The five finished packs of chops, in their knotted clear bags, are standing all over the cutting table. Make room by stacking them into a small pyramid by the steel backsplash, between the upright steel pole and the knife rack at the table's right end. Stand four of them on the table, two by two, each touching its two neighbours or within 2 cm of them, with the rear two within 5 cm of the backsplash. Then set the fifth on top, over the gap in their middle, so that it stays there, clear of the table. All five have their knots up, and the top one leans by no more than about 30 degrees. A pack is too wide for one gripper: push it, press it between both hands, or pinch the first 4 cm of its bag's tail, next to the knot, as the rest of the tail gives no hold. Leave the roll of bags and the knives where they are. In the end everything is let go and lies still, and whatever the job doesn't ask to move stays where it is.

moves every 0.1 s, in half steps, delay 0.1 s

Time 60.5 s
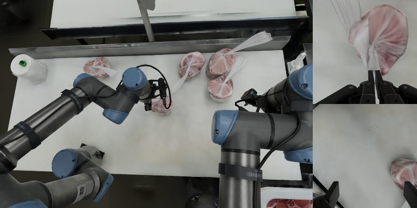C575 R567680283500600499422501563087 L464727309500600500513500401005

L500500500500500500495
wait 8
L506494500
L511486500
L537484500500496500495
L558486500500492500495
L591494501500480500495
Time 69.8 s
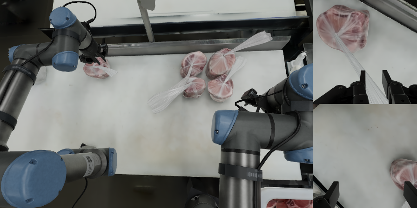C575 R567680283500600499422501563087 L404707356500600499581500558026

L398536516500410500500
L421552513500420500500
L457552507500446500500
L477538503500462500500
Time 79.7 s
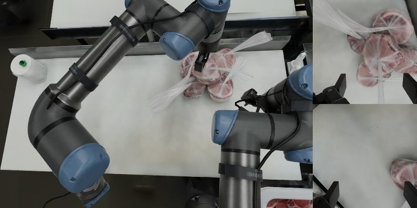C575 R567680283500600499422501563087 L521677332501600497543502590087

L461470473505500502500
L485488489
L493494494
hold
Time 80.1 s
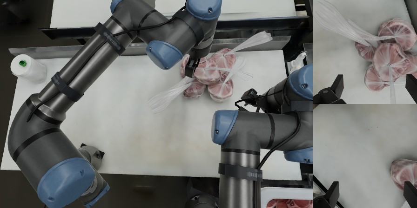C575 R567680283500600499422501563087 L516674329500600500543501590087

hold
hold
hold
hold
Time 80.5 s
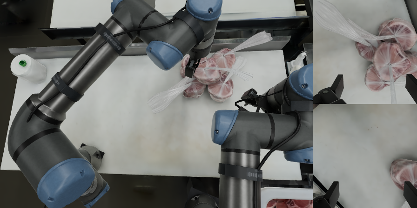C575 R567680283500600499422501563087 L516674328500600500543501590087

hold
hold
hold
hold
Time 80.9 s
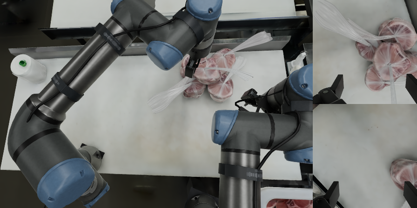C575 R567680283500600499422501563087 L516674328500600500543501590087

hold
hold
hold
hold
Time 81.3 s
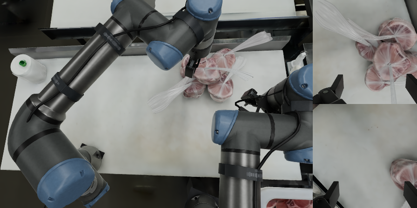C575 R567680283500600499422501563087 L516674328500600500543501590087

done
